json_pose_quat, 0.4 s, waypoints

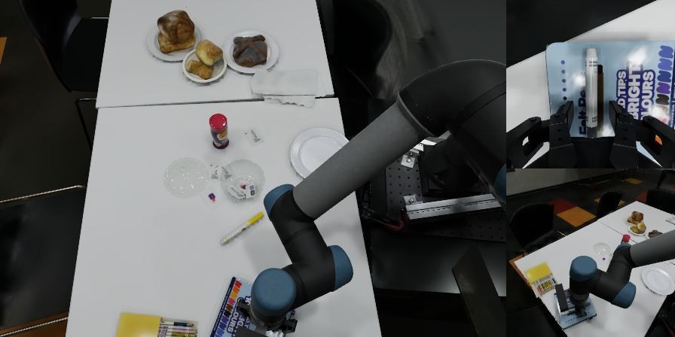R 483 426 41, 2 7 -100, 96 -28 0, 42. Camera 505 546 1060, 3 -46 -89, -100 -7 0
{"arm": {"position": [0.483, 0.426, 0.041], "rotation": [0.022, -0.799, -0.600, -0.030], "gripper": 0.042}}

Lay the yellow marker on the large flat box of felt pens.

{"arm": {"position": [0.483, 0.425, 0.062], "rotation": [0.012, -0.800, -0.600, -0.017]}}
